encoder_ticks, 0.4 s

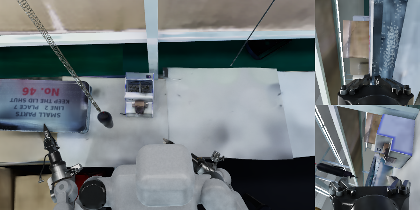R joints 58 -58 -148 128 79 -20 -47, 209 -49 120, 56 81 18, 30 0 -95, 87. L joints 137 -69 -60 -136 44 13 -23, 283 462 140, 94 34 -3, -2 -3 -100, 8. Camera -7 -13 1654, 24 -1 -97, -2 -100 0
2705,1391,367,3501,2946,1818,1514,87,3604,1265,1360,505,2546,2192,1781,8

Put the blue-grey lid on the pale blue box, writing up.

2705,1391,367,3501,2946,1818,1514,88,3595,1266,1382,510,2576,2216,1778,0
